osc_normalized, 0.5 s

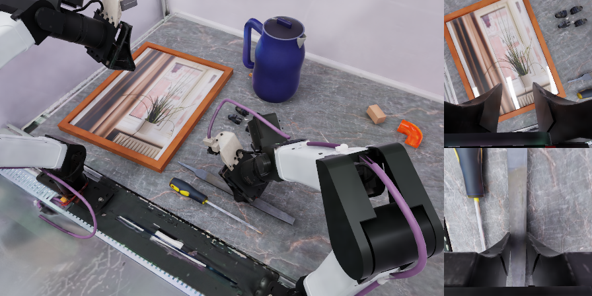R 178 -54 18, 1 57 -82, 100 -4 -1, 24. L 250 293 224, 73 -21 -65, -28 -96 -1, 48. Camera -205 -227 716, 54 31 -78, 50 -87 0

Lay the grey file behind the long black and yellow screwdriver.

[0.000, 0.000, 0.000, 0.000, 0.000, 0.000, 1.00, 0.002, 0.000, 0.002, -0.002, 0.006, -0.004, -0.15]
